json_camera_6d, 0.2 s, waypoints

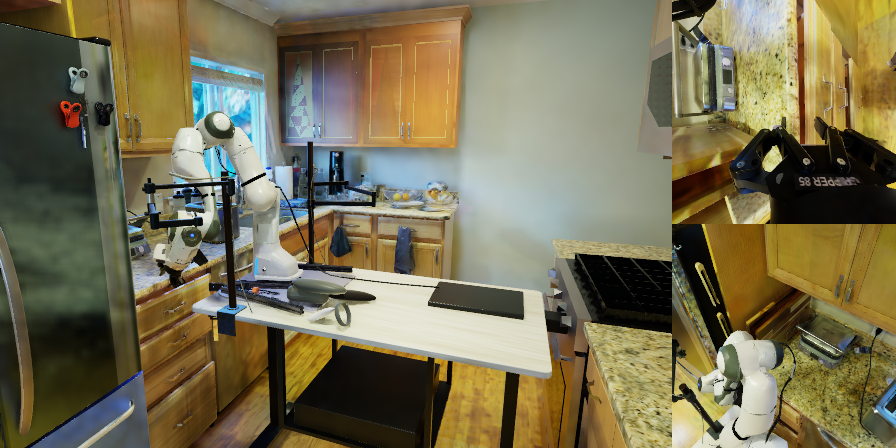R -661 217 1704, -52 52 68, 62 78 -12, 50. Camera 578, 0 -98 -20
{"arm": {"position": [-0.661, 0.217, 1.704], "rotation": [0.592, -0.360, 0.721, 0.619, 0.776, -0.122], "gripper": 0.050}}

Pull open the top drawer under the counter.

{"arm": {"position": [-0.652, 0.255, 1.702], "rotation": [0.551, -0.330, 0.767, 0.582, 0.810, -0.070], "gripper": 0.050}}
